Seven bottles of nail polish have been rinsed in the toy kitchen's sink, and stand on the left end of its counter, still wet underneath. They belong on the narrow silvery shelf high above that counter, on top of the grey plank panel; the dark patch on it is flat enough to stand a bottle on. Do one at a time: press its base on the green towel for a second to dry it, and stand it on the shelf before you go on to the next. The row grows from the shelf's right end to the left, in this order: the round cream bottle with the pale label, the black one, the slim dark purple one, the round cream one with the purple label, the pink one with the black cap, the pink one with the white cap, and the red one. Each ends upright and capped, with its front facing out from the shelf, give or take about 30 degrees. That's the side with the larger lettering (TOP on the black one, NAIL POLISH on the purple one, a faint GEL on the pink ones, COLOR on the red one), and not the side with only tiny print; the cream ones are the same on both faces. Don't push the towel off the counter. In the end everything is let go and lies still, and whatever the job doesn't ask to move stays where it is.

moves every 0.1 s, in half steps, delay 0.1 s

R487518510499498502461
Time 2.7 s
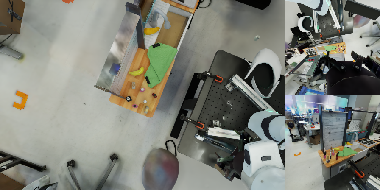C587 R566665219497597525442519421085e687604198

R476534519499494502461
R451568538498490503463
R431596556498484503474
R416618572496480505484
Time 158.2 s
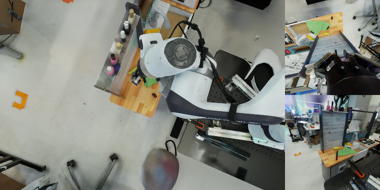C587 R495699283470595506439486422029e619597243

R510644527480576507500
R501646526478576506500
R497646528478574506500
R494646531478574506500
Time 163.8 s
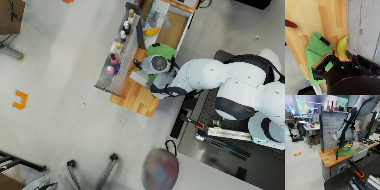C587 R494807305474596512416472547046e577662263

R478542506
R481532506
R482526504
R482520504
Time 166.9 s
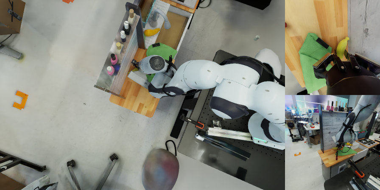C587 R492812306473596511417471547028e577669263

R499502502500500500473
R499502502500500500474
R499502502500500500474
hold
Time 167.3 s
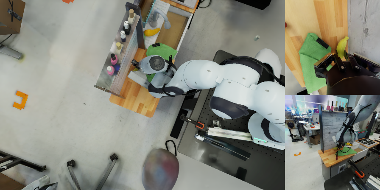C587 R492812306473596511417471547026e577669263

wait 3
R506498492500518500490
R512494484500536500490
R516494475501550498490
R517492468504558498490
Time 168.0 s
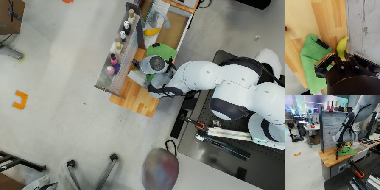C587 R492812305474596512423472557026e575668260

R517496468504554498490
R514498471506550499490
R514498485504534501490
R514498495503522500490
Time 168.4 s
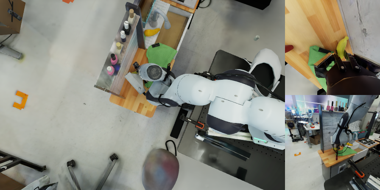C587 R493812300479596519437472572026e571667250

R512498501503514500490
R511498506503510500490
R511498506503508500490
R509498504503508500490
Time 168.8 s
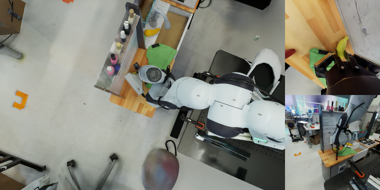C587 R494812300479596519440472575026e571667248

R508498503503506500490
R504498501
hold
hold
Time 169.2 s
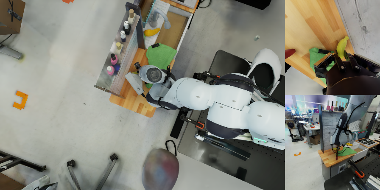C587 R495812300480596521441472576026e570667248

hold
hold
hold
hold
